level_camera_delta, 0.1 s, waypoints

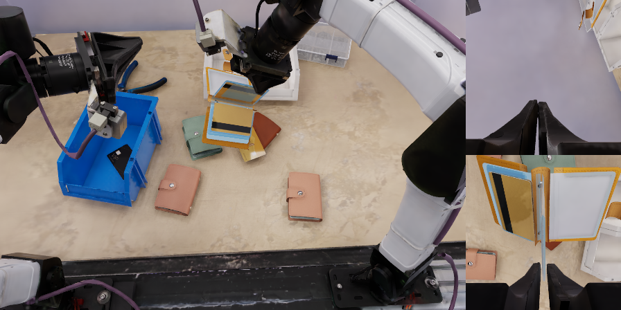R 44 467 441, -46 88 11, -9 -17 98, 6. L -161 388 451, 88 20 43, -23 97 1, 0. Camera 702, 0 85 53, 100 0 0

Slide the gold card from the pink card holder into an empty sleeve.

R498495508527461510494 L501501499500500500500
